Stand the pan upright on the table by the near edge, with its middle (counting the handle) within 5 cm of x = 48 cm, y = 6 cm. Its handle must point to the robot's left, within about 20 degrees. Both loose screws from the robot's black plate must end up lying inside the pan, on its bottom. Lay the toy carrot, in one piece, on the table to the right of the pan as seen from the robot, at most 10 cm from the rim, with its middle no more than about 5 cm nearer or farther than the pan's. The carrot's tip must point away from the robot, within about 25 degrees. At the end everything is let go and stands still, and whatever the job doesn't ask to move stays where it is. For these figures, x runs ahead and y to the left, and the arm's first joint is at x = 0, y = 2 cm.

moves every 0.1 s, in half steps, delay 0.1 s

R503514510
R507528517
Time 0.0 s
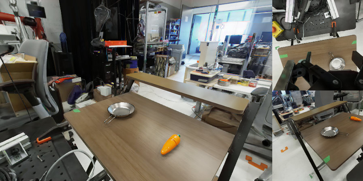C522 R453485326487599503442490581089e370411248

R517564539500496500500
R524594560499494498500
R529624580499486498489
R533642592498478497489
R536650597500472496492
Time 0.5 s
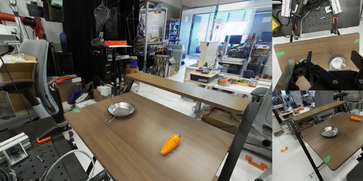C522 R457500335490599501438492578078e378408255

R537652599500466496500
R538650598500464496490
R542650596500464496490
R545648596499462494492
R548648599498462492500
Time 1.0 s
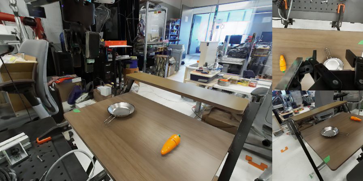C522 R462528351493600500423495564068e397405274

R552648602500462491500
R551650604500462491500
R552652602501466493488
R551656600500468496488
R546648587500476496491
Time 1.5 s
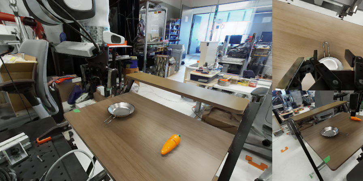C522 R469555367499600500411499546055e417412296

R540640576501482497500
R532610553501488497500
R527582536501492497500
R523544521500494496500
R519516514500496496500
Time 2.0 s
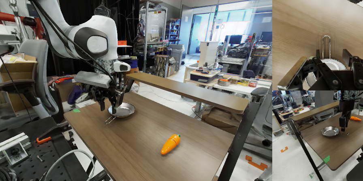C522 R472575375498600500409498541055e429423310

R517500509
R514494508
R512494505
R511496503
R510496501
